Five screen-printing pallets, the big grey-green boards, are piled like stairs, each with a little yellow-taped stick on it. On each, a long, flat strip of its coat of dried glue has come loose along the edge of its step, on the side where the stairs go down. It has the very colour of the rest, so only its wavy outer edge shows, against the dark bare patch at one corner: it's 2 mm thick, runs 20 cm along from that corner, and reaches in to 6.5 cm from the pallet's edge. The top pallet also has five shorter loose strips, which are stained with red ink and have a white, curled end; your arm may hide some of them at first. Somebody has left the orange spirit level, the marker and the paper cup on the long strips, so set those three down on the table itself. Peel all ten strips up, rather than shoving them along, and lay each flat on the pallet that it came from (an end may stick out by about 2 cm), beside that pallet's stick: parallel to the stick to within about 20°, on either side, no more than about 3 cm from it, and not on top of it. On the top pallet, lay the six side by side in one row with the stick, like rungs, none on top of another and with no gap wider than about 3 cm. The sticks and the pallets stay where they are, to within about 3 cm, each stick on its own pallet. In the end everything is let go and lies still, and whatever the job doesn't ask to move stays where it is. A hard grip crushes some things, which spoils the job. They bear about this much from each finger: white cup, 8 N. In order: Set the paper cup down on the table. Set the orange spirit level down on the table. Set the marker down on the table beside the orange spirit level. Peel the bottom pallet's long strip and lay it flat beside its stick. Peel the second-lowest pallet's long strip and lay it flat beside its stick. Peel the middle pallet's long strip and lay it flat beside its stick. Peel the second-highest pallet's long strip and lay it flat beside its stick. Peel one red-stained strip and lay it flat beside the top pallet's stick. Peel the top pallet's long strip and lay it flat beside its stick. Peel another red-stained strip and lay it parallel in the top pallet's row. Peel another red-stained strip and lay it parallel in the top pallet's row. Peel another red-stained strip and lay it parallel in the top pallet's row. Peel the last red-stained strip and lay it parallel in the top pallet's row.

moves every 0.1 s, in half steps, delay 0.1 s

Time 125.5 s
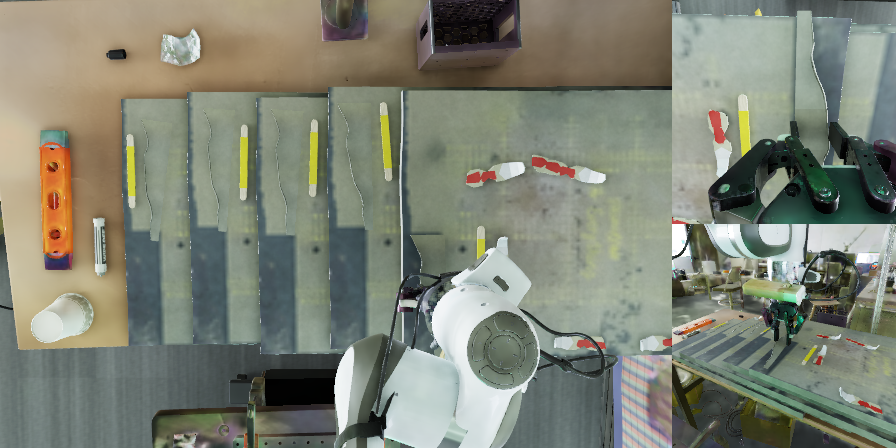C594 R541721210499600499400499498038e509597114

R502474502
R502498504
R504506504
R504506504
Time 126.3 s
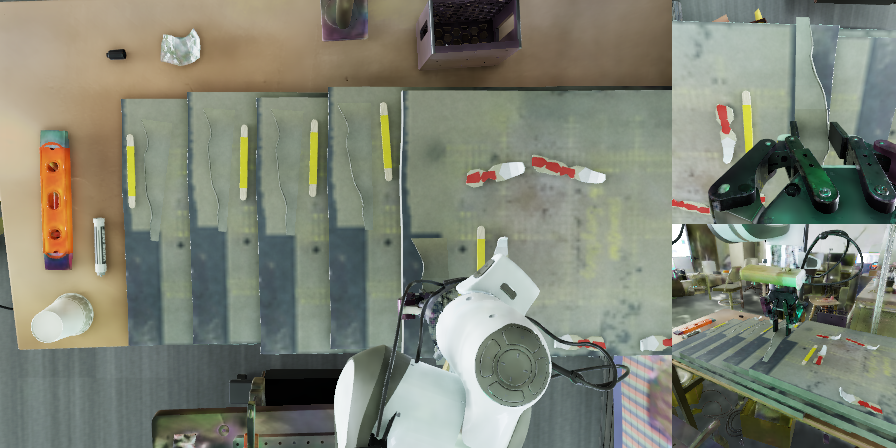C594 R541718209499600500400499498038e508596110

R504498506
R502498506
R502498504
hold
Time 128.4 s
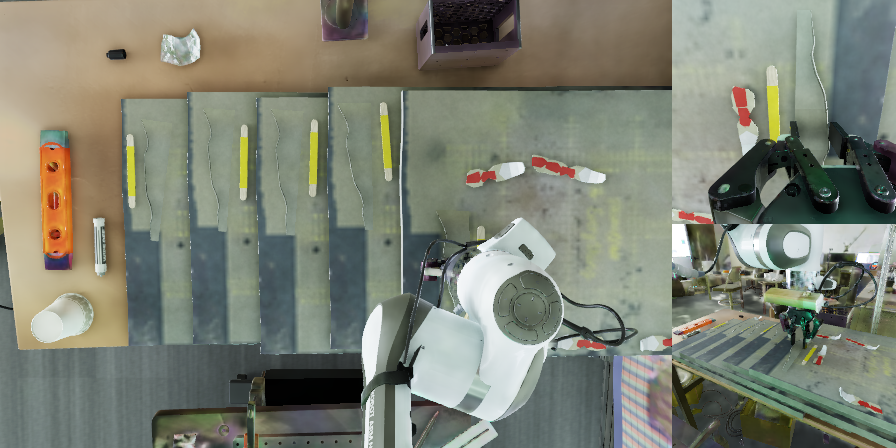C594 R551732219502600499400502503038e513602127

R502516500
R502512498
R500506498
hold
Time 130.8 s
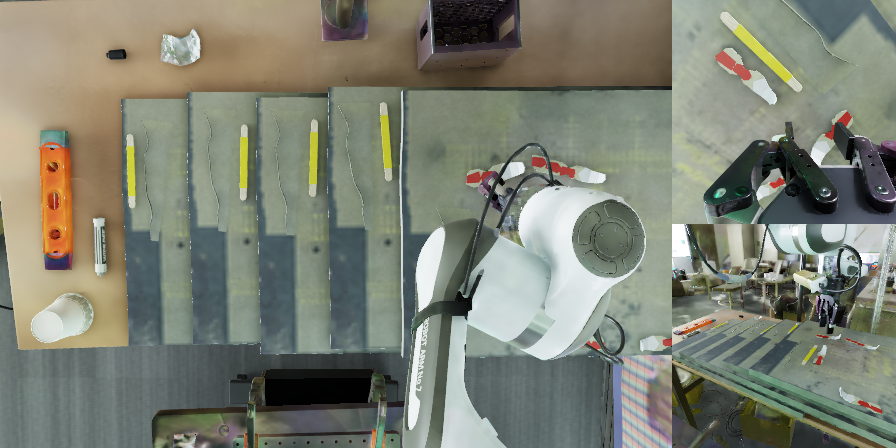C594 R566722242501600503434498575048e517609140

R530504560492556503500
R530506560492556503500
R528518556494556502500
R523528551494554502500
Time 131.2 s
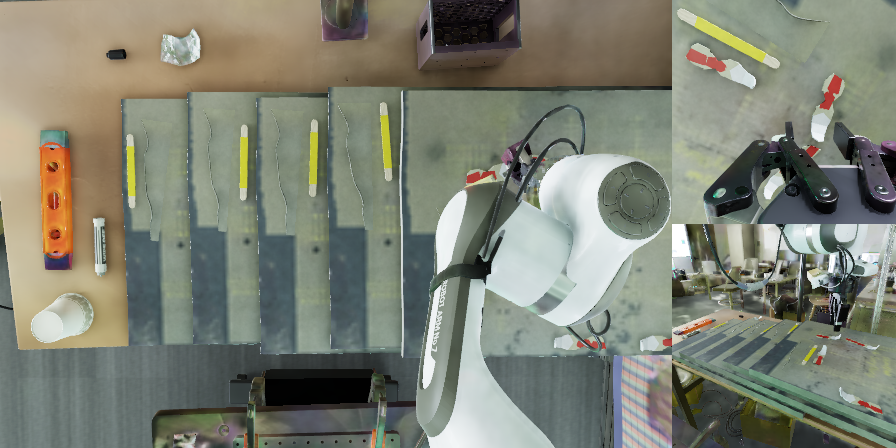C594 R572722250501600503457498590048e519615147

R515528537494540502500
R506532524492524501500
R501532512492514501500
R496530504494508502500
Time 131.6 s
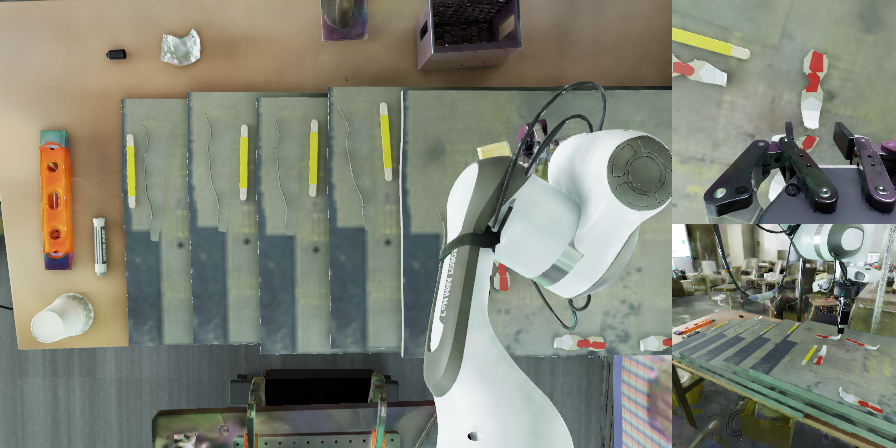C594 R575727255501600503474498597048e521621153

R494526502494506502500
R496522500496504502500
R496520502
R496520502
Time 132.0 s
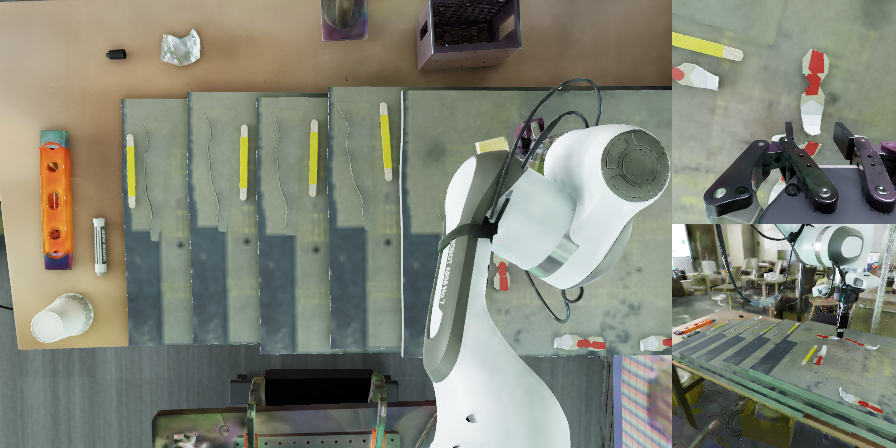C594 R575731256500600502476499597048e521623155

R498520504
R498518504
R498512504
R498508504
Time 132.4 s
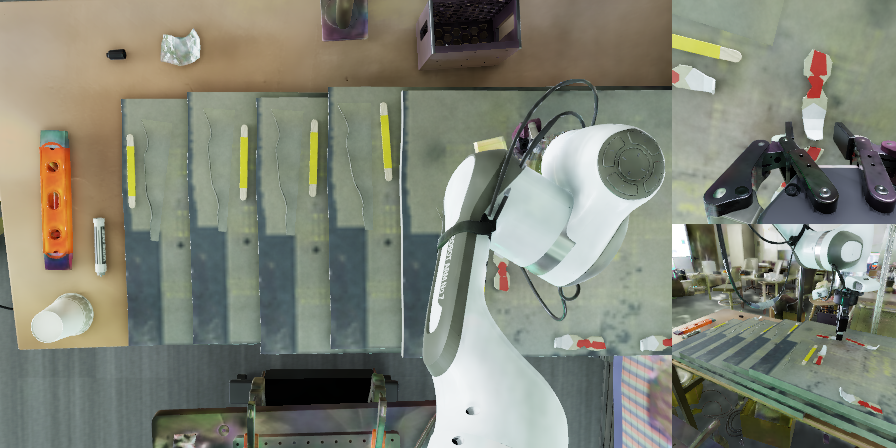C594 R575733256500600501477499597048e521624156

R498504504
R498502504
hold
hold
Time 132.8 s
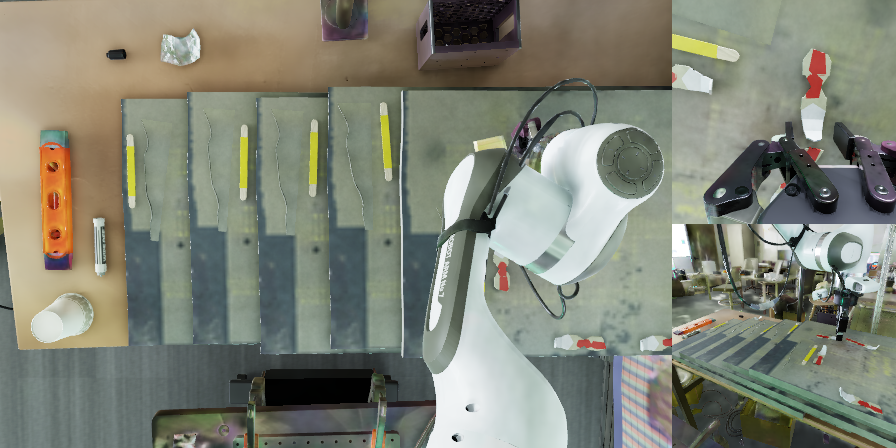C594 R575734256500600501477499597048e521625156

hold
hold
hold
hold
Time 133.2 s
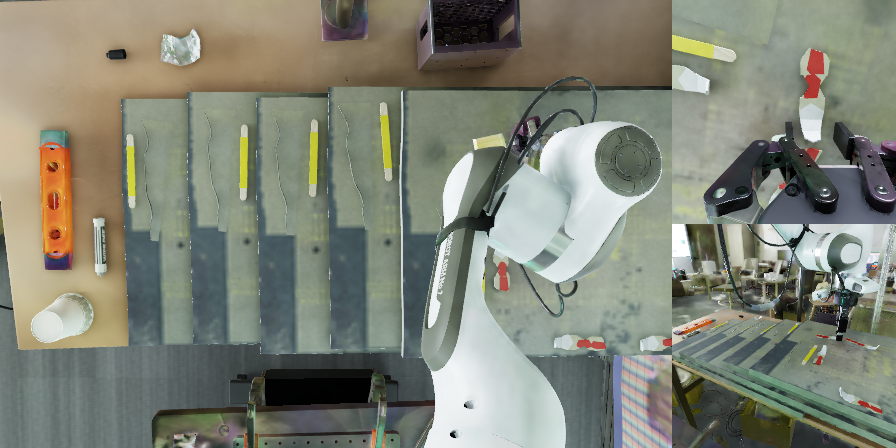C594 R575734257500600501477499597048e521625157

hold
hold
hold
hold
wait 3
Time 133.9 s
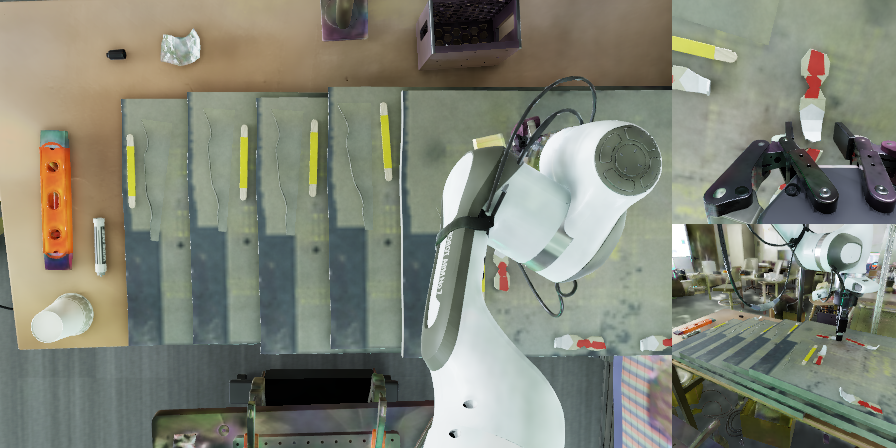C594 R575734256500600501477499597048e521625157

R500498498498500500460
R500498500498500500460
R500498500498500500460
R502500500500500498466
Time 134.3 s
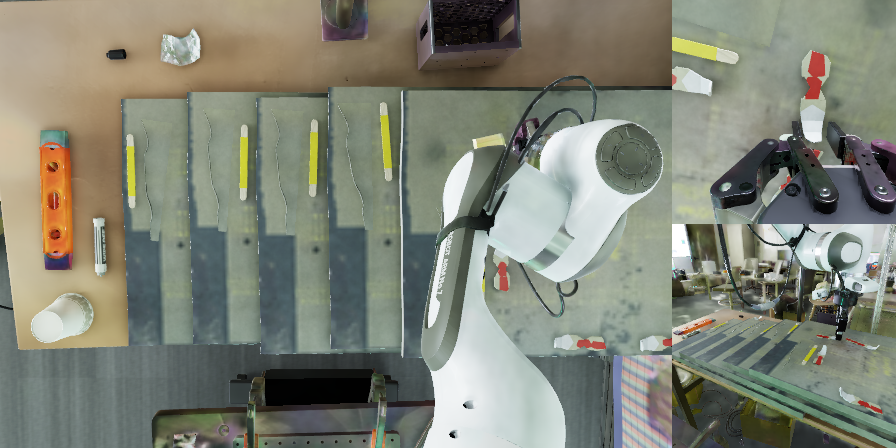C594 R574733256500600500477500597024e521625157

R502502500500500498476
R502502500500500498482
R502462500500500498482
R502422500500500498482
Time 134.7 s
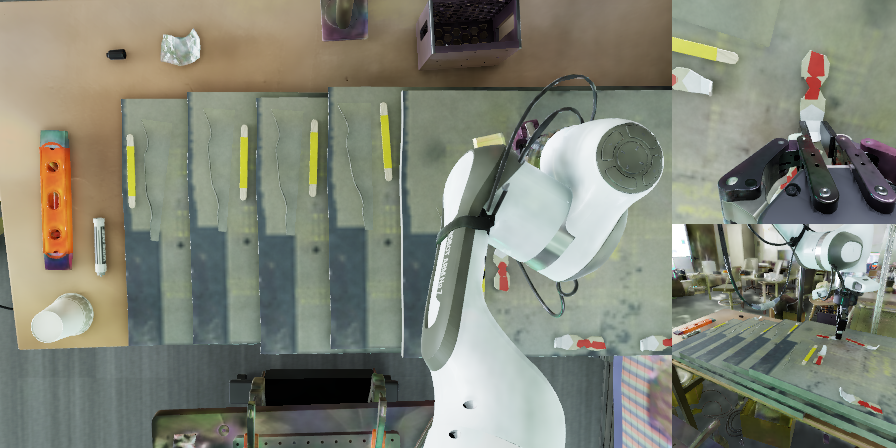C594 R574733256500600500478500597018e521625156

R500378500
R498344496
R497376490
R499420488
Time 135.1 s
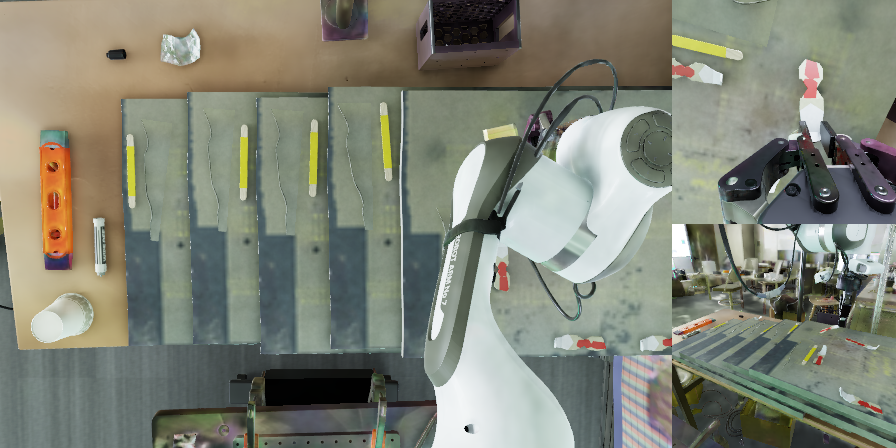C594 R575719258500600500478500598018e520623155

R501468486
R501498488
R501504490
R501504490
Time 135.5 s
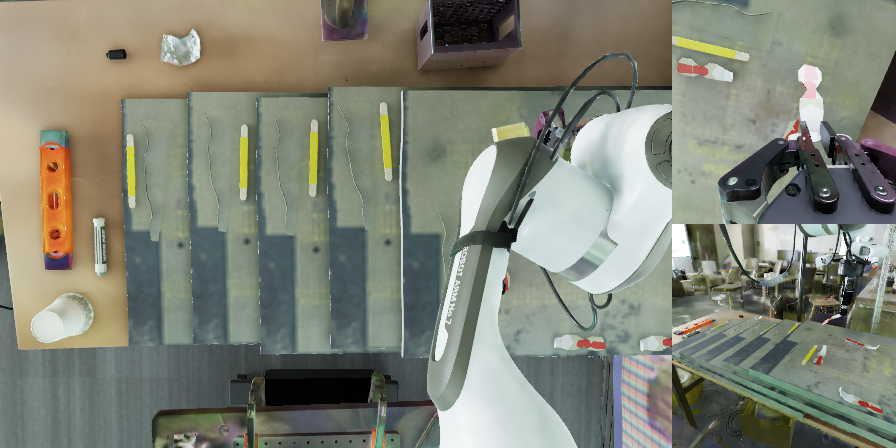C594 R574711257500600501478499598018e520620152

R501502492
R500500494
R498500496
R496498498
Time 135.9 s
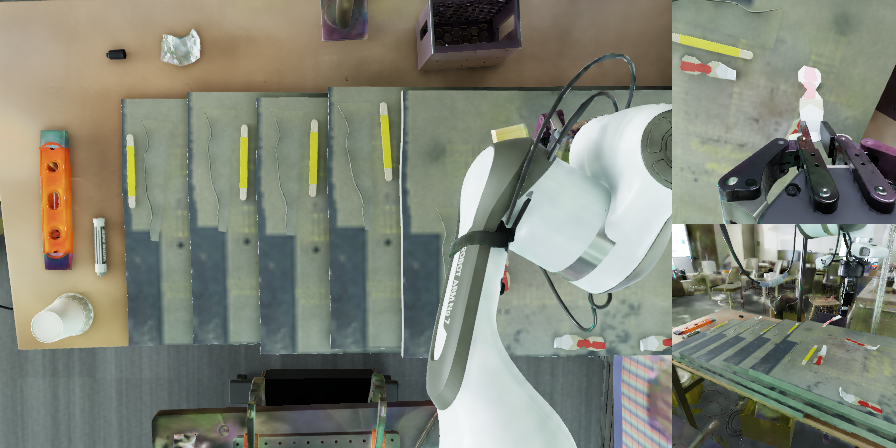C594 R575712257501600500478501597018e520620152

R496498498
R496496498
R498496498
R498496498
R498496498
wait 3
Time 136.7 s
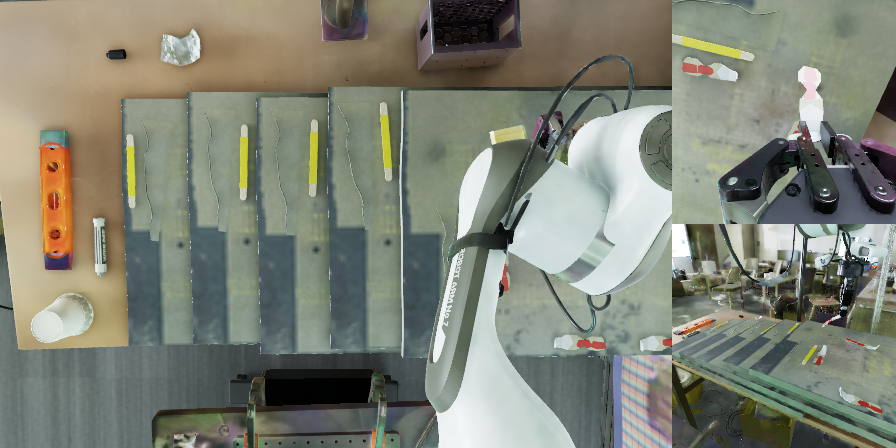C594 R574712256501600499478501597018e520619152

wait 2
R502502504
R502502504
R502502504
R504502504
R504502504
R505502486500484500490
R508502469500468502490
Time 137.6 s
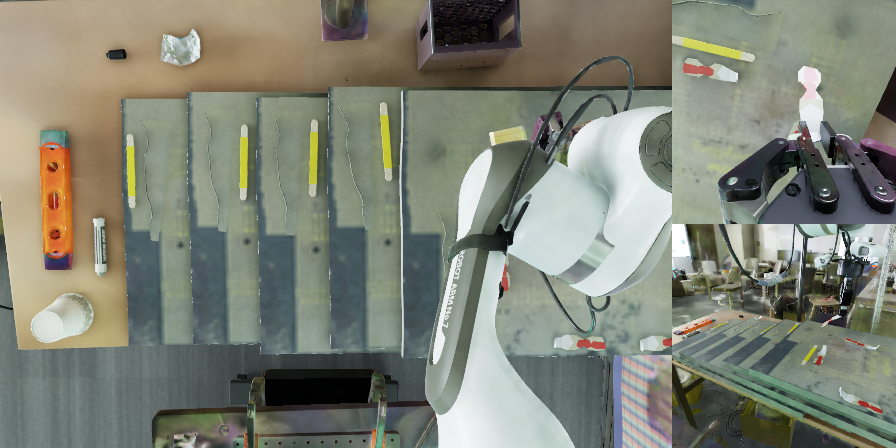C594 R574712256501600499477501597018e520619151

R507502453500454502490
R506498443502448502490
R504494438502444502490
R502494434502442502490
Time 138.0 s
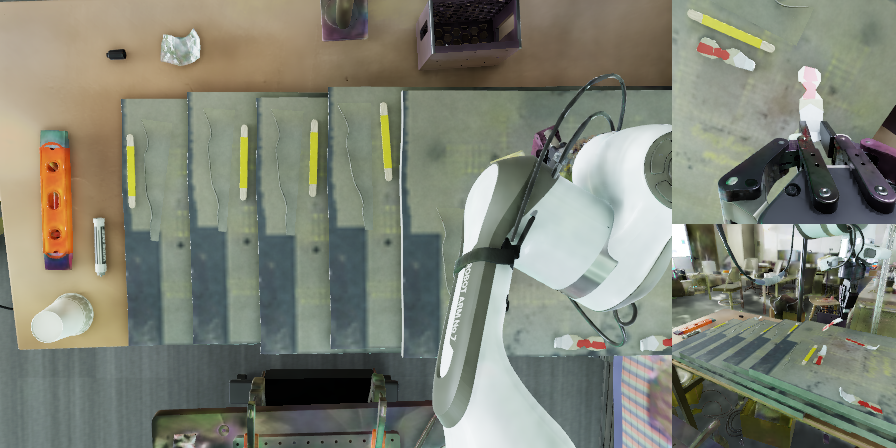C594 R576713251501600499459501591018e520617148

R499494432500442502490
R502496434500442502490
R502496434502442502490
R504496436502442502490
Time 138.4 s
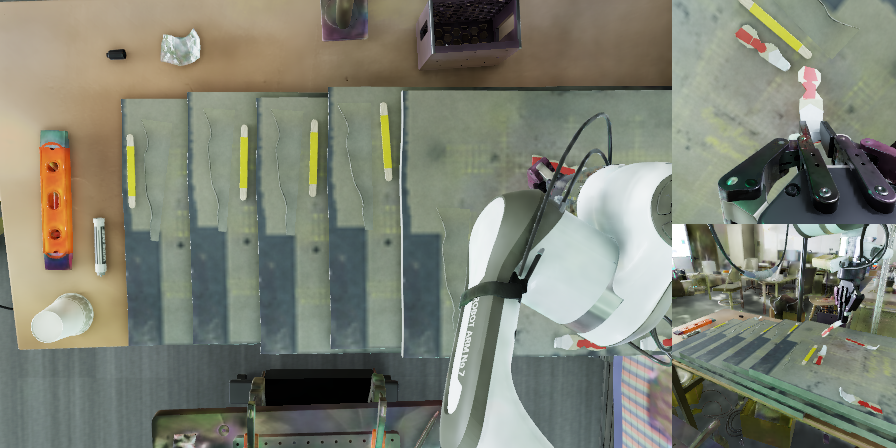C594 R577712243500600499436501577018e520612142

R504496436502442500490
R504496436502442500490
R504496436502442500490
R504496436502442500490
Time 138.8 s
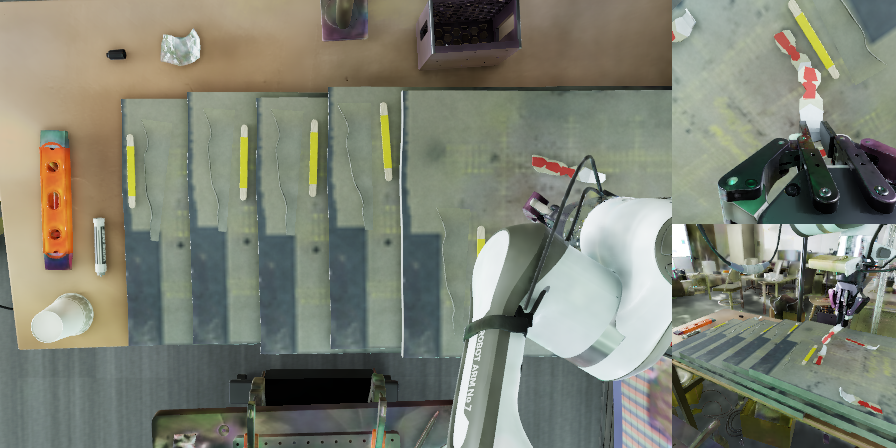C594 R578713234500600499417501556018e520608136

R506496435502442502490
R506494437502442502490
R508498439502442500490
R508504441502442500490
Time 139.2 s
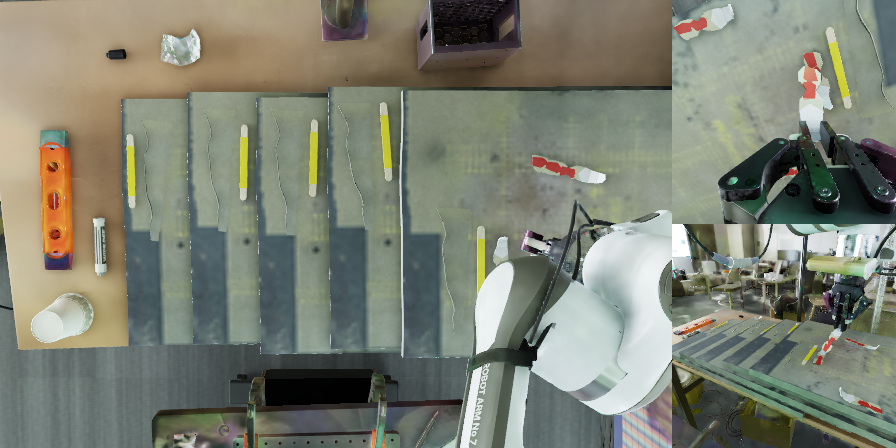C594 R579713225500600499405500531018e519604131

R507520455502446500490
R508536469502448500490
R506556498502464500490
R507566520502478500490
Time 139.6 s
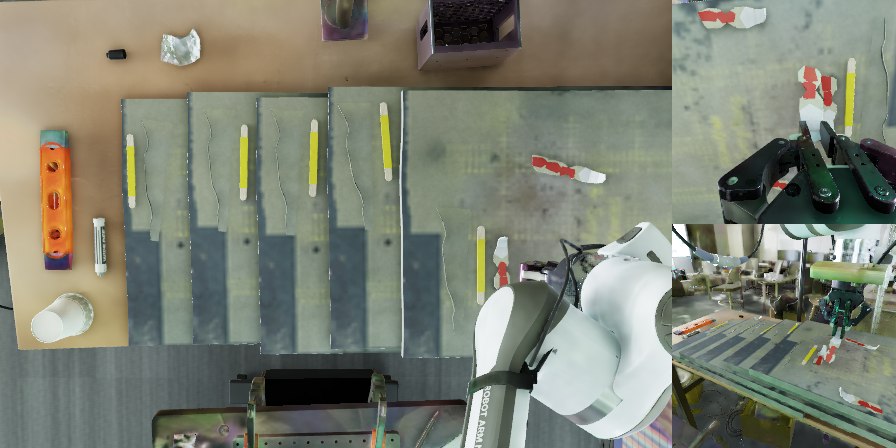C594 R579716219500600500400500506018e519603128

R508568534502488500490
R510556535502494500490
R512550533
R514540533
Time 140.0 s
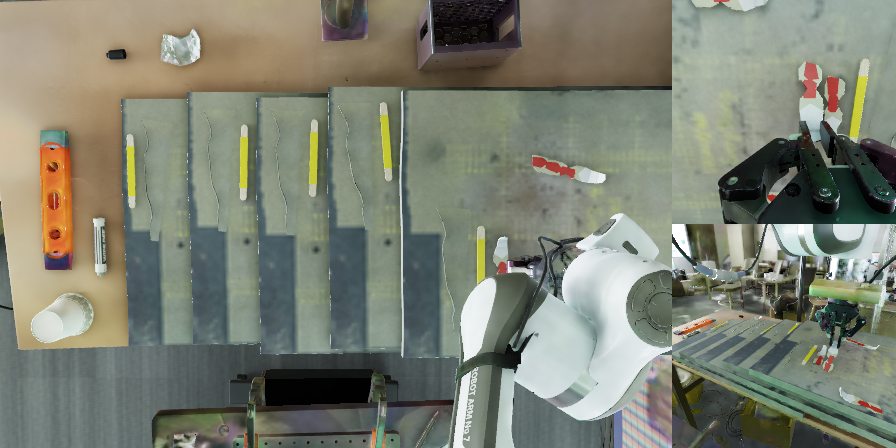C594 R578725221501600500400501500018e521605131

R516532535
R516528535
R514524533
R514522531
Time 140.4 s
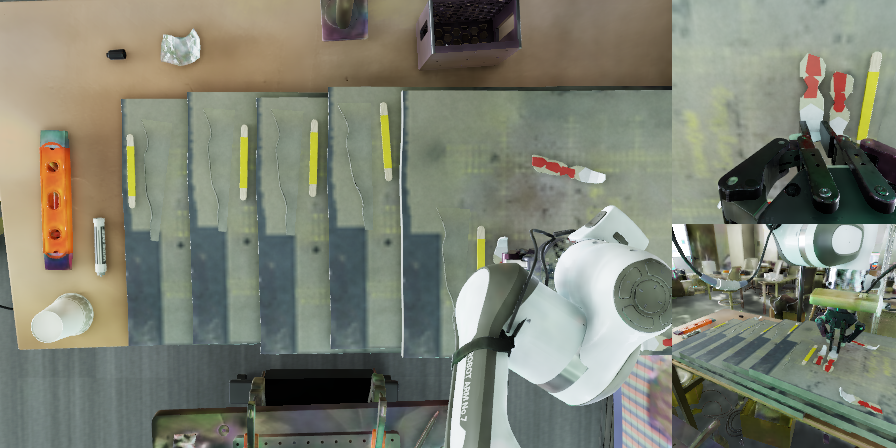C594 R578730223501600499400501499018e522607134

R514522531
R514520529
R512520529
R512516527
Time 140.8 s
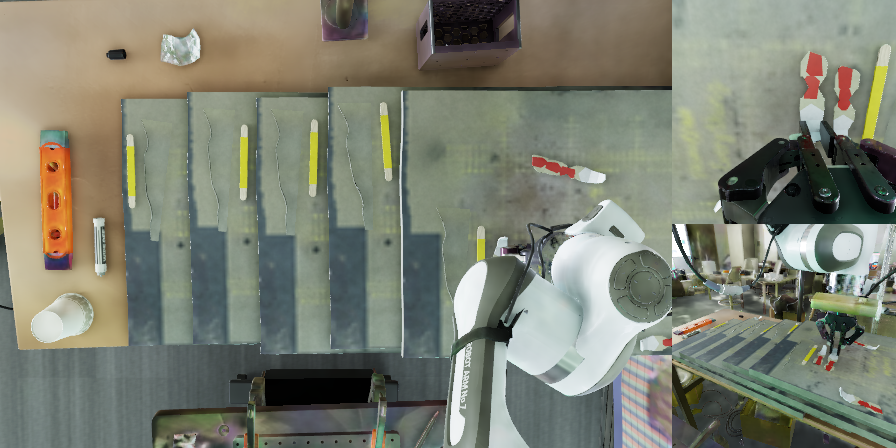C594 R579732224501600499400501499018e522608136

R512510523
R511506521
R511504521
R511504519
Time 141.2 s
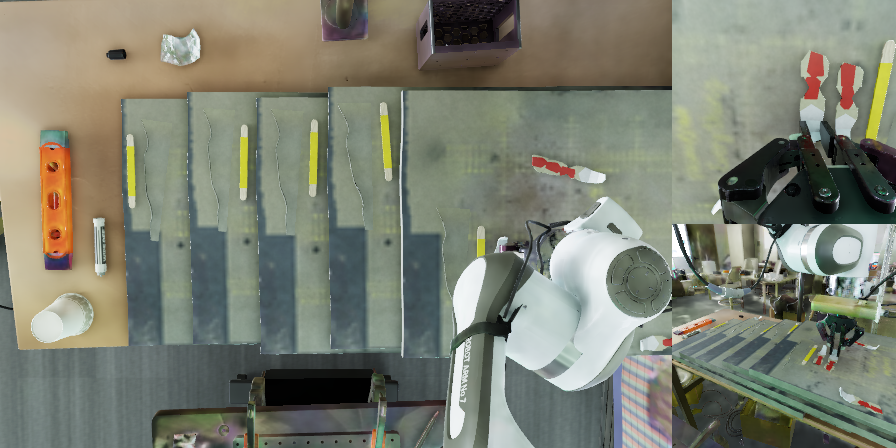C594 R579733225501600499400501499018e523609138

R511504519
R511506515
R511504509
R508504503
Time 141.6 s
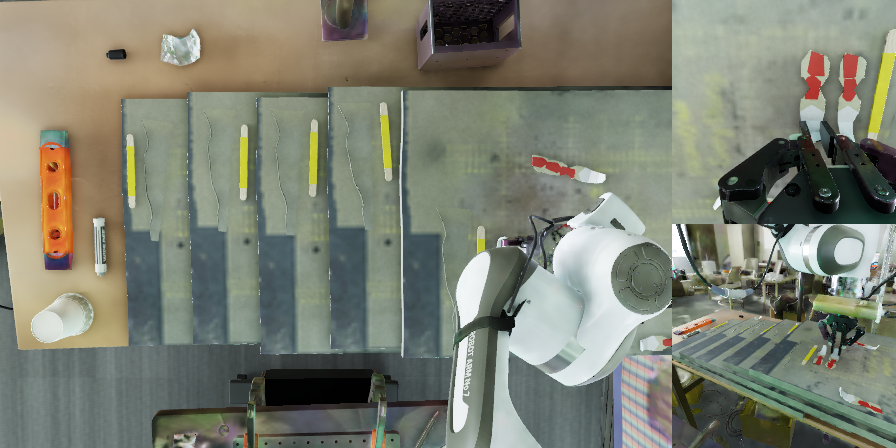C594 R579733228500600501400500500018e523610138

R506504498
R502504496
R500504494
R500504494
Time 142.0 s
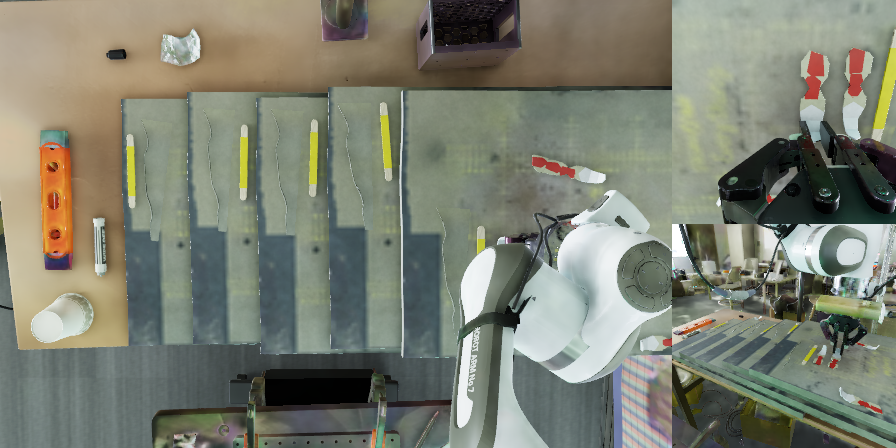C594 R580733228500600502400500499018e524611139

R500504494
R500504494
R500504494
R500500496496500502514
R500496500496500502512
R502468498498502500512
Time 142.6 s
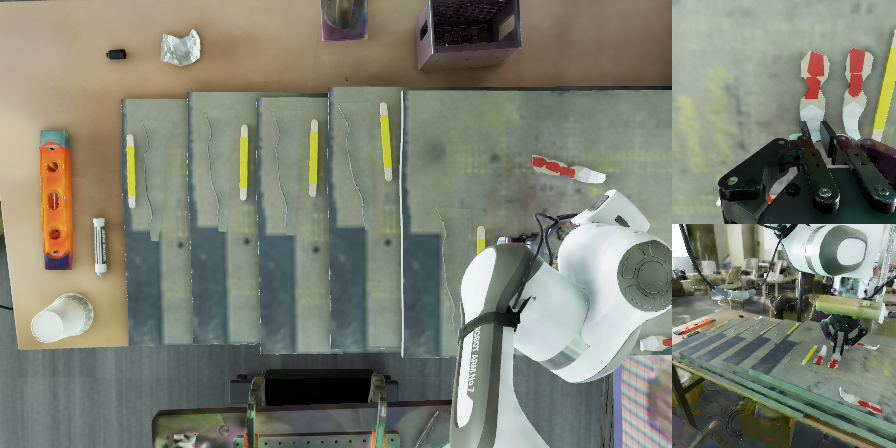C594 R580734228500600501400500499022e524611139

R504440498498504500500
R513424487500520500516
R522418472500536500516
R531434458500548500513
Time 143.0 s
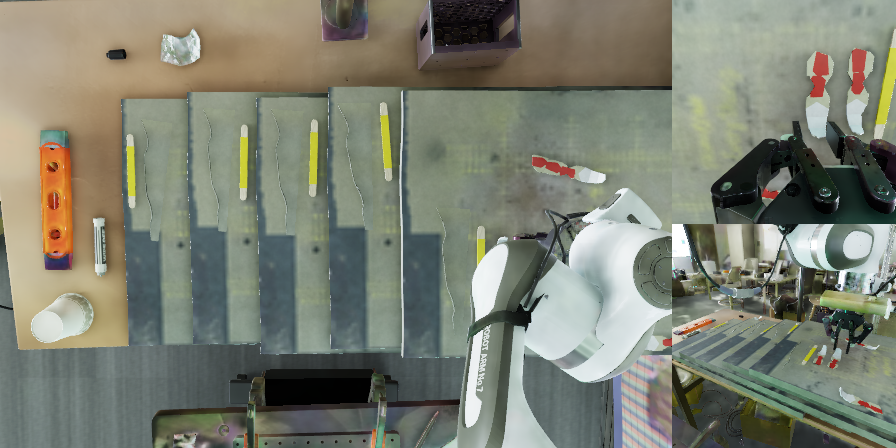C594 R583730228500600500400500503038e524611139

R537450447500554500500
R536468443500556500500
R536478441500558502500
R534482440500558502500
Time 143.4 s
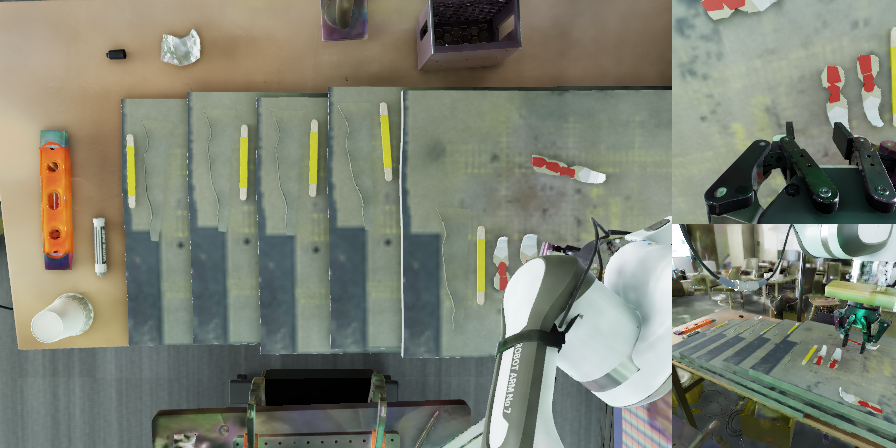C594 R591725222501600500404501527046e524609136

R534482438502558502500
R534482438502558502500
R534480440502558502500
R534480440502560502500
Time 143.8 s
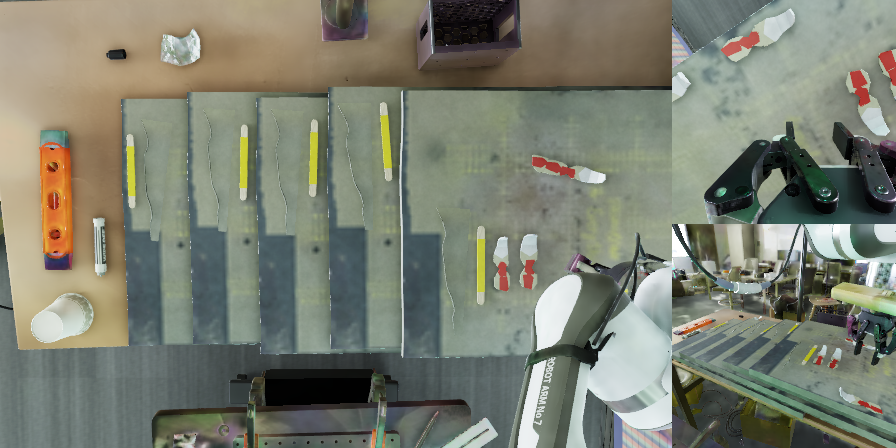C594 R600725214500600499415501552046e526609135

R532480442502560500500
R532480442502558500500
R532482442502558502500
R532482444504558502500
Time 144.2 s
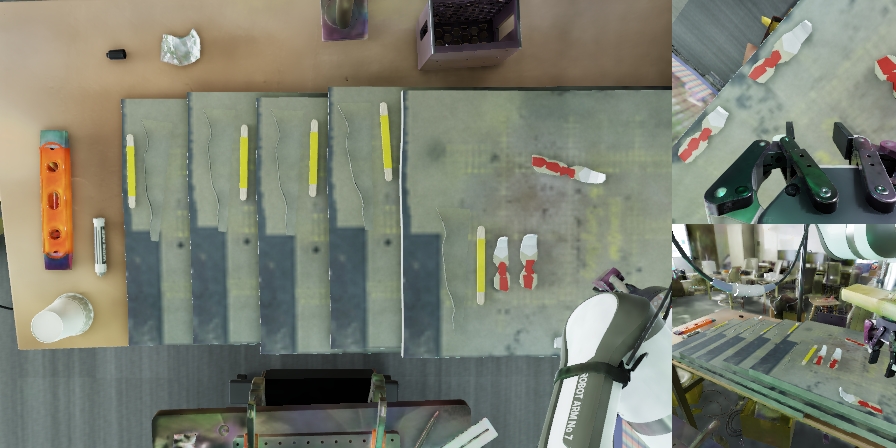C594 R609725206501600499432501573046e528609134

R534484444504560502500
R534486444502560502500
R534486446502558502500
R535490448502558502500
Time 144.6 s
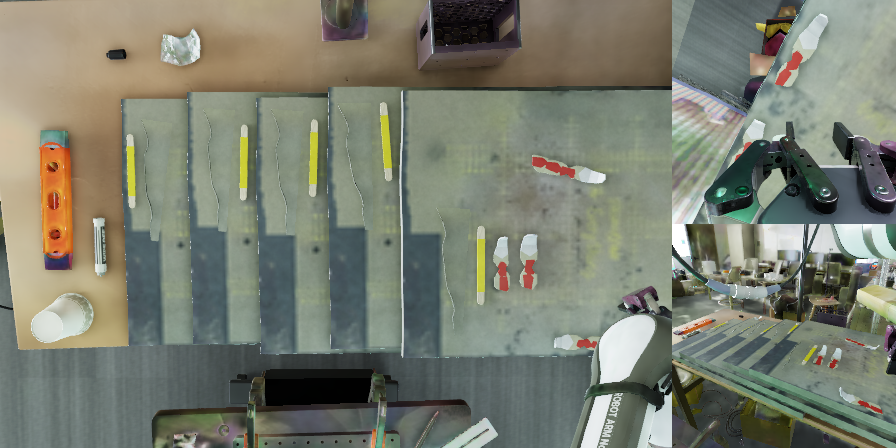C594 R617724198501600500455501589046e529608132

R537492447500558502500
R535508452500558502500
R529518460500554502500
R520518475500544502500
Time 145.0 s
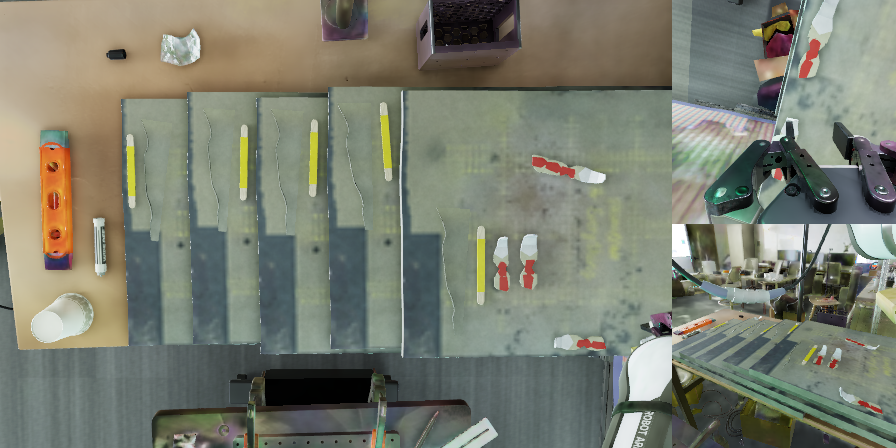C594 R624724190501600500480500598046e531609132

R511524489500530500500
R506524500502518500500
R504522506502512498500
R504520506502508498500
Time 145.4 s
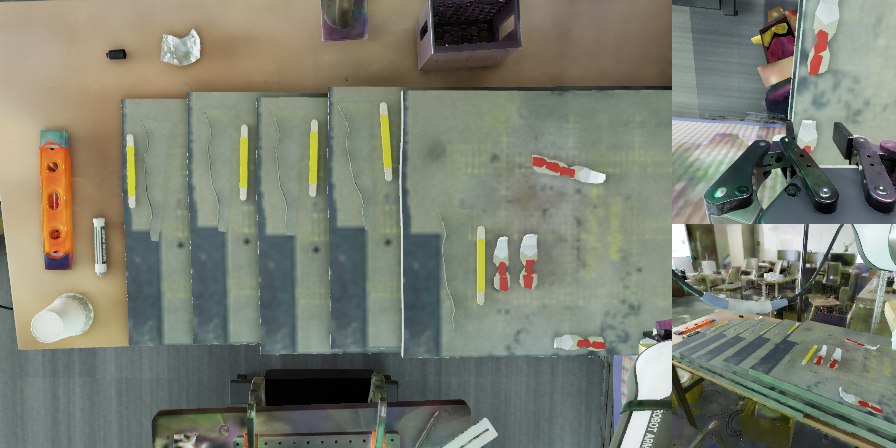C594 R626729187499600499493501600046e533610133

R504516506502508498500
R504514506504506498500
R504512506504506498500
R504512506504506498500
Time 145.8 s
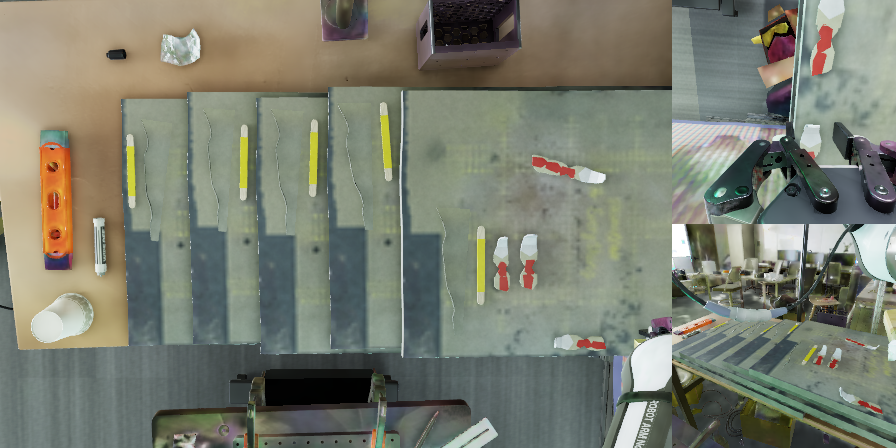C594 R626732186499600498494502600046e534612135

R502508506504504498500
R501502508504504498500
R499498510
R499494510
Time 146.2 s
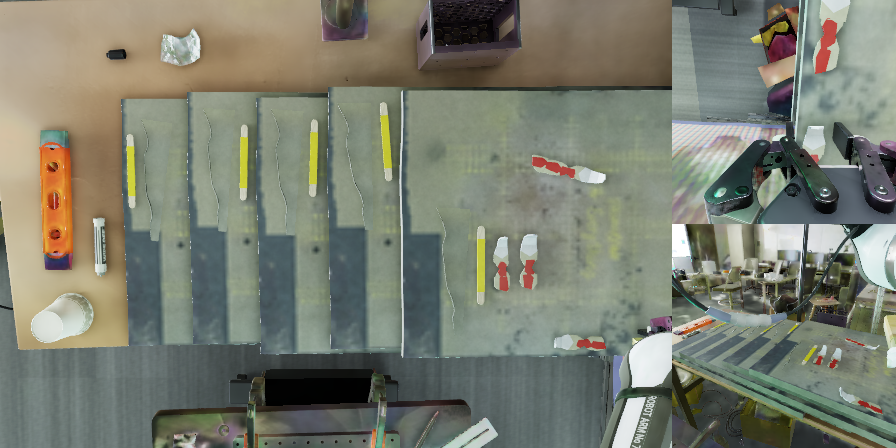C594 R627735186499600498495502600046e535613136

R499492510
R499492510
R497492508
R496492504
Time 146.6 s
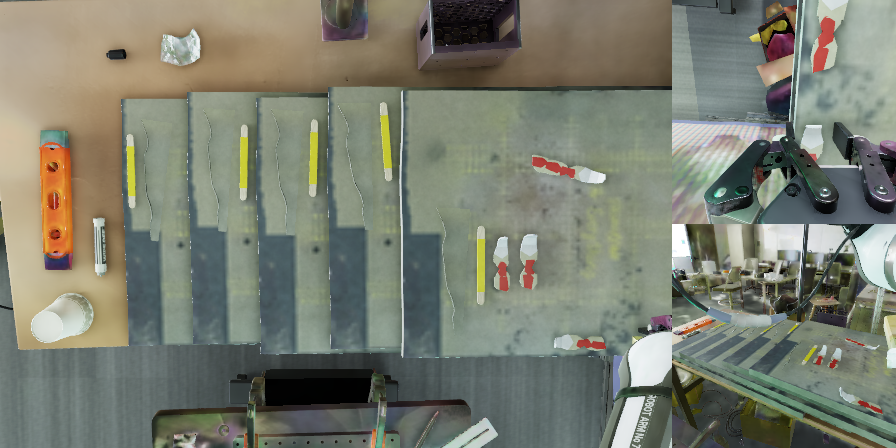C594 R627735187500600499495501600046e535613136

R494492502
R494492498
R494494498
R494498496
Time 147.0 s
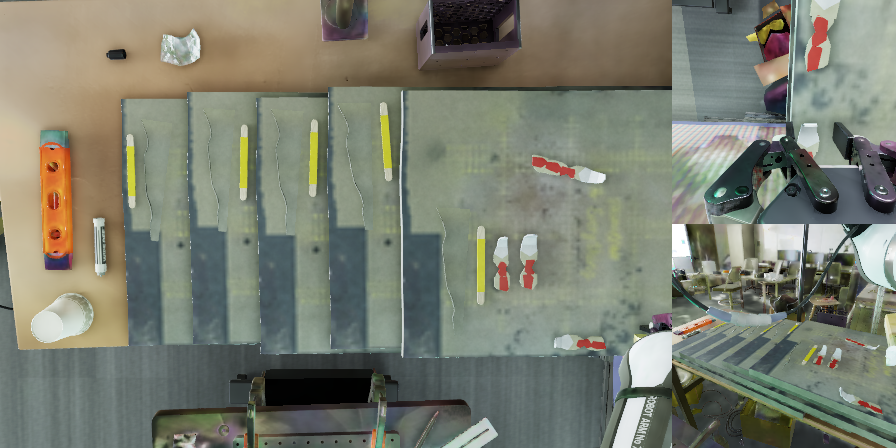C594 R627734188500600500497500600046e535613135

R494500494
R494502494
R496502494
R498502496
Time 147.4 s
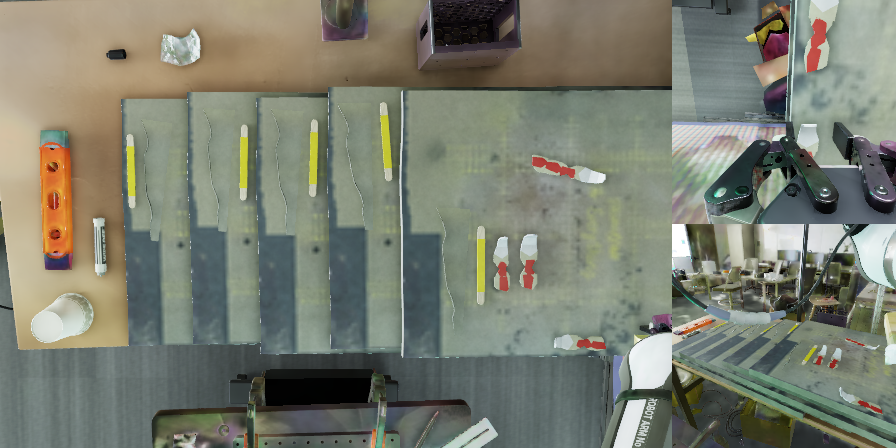C594 R627734187500600500497500600046e535612135

hold
hold
hold
R500498500500500498460
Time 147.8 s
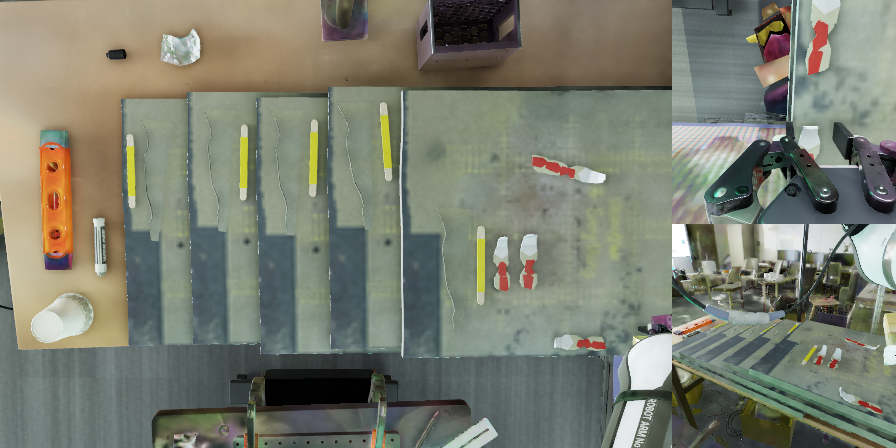C594 R626734187500600500497500600046e535612135

R500498500498500498460
R500498500498500498460
R500500500498500498468
R500500500500500500478
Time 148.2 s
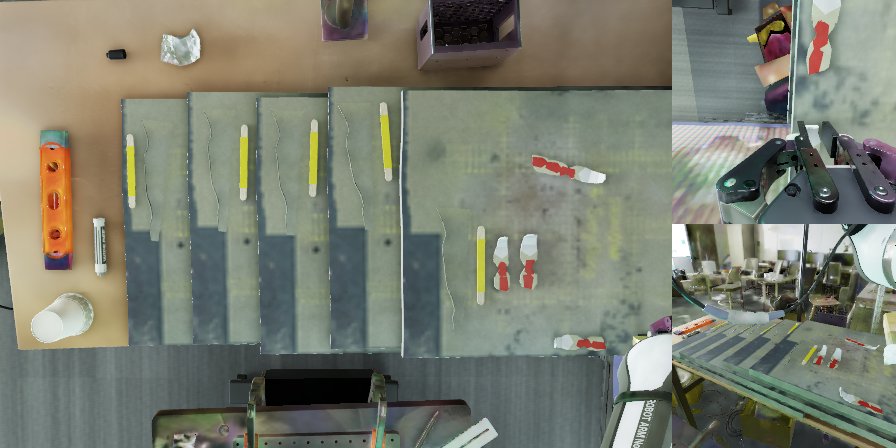C594 R626734187500600500497500600018e534612134

R500500500500500500486
R500470500500500500486
R500438500500500500486
R500402500
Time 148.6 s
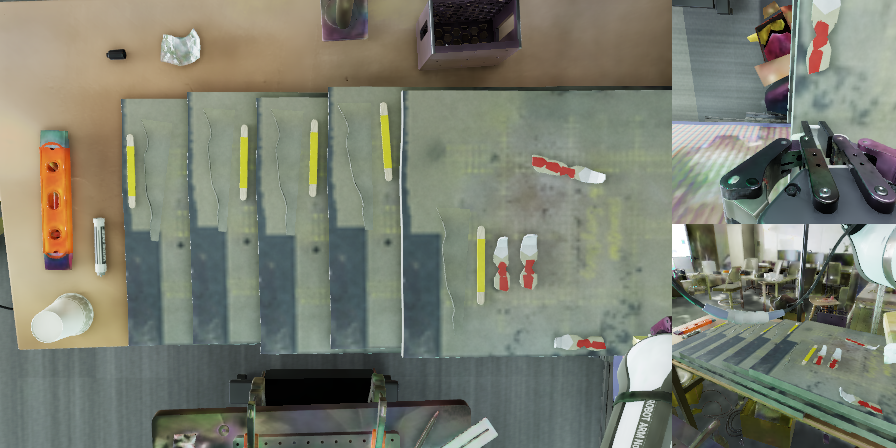C594 R627733187501600500497500600014e534611134

R496376498
R496360496
R498358494
R498400494
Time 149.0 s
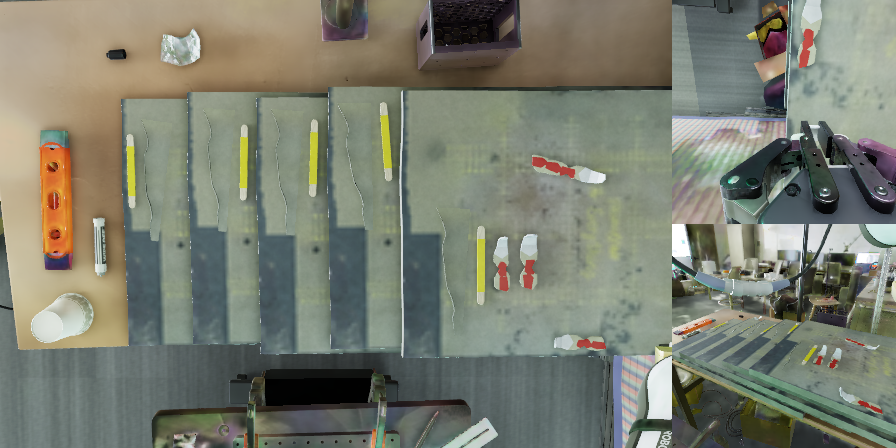C594 R627716188502600501497499600014e530607128

R500442494
R500480496
R502500496494500502490
R502504498494500502490
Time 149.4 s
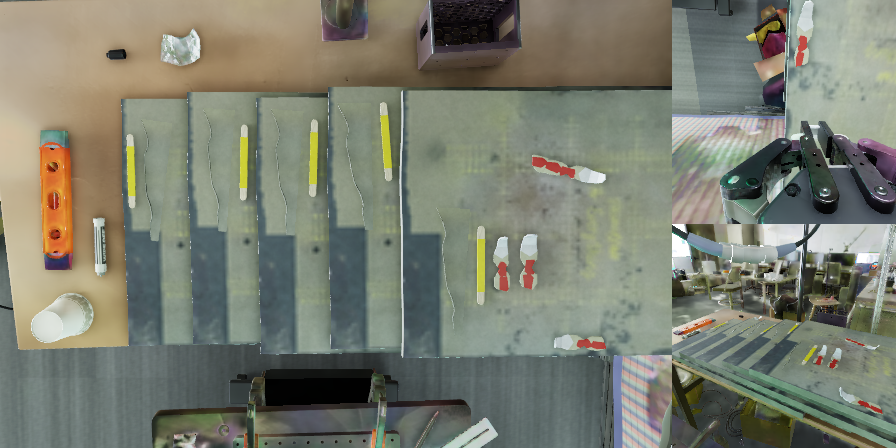C594 R626706187502600502497498600014e528604124

R502504498494500502490
R504504500
R508502501
R508500501
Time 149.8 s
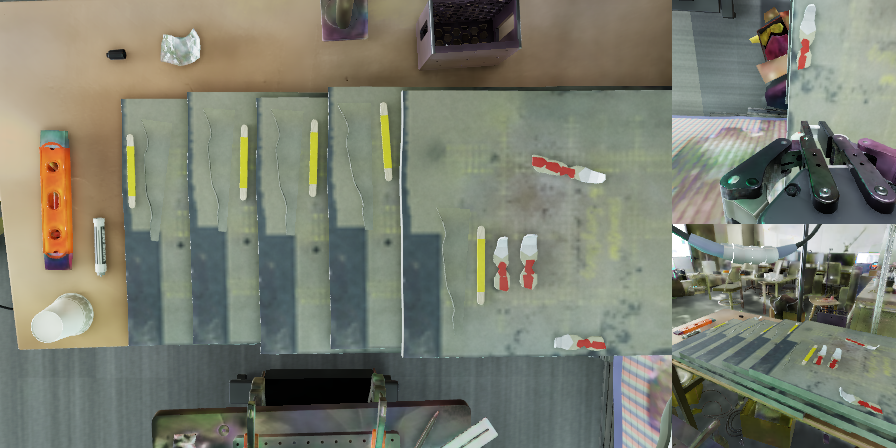C594 R626706187501600500497500600014e528604125

R506500502
R504498502
hold
hold
